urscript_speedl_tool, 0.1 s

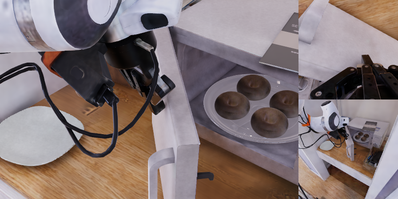R 10 414 583, 30 93 21, -58 0 81, 0. Camera 641, 0 57 82, 100 0 0

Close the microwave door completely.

speedl(in_tool([-0.099, -0.069, 0.043, -0.11, -0.13, -0.15]), a=5)
rq_move(255)
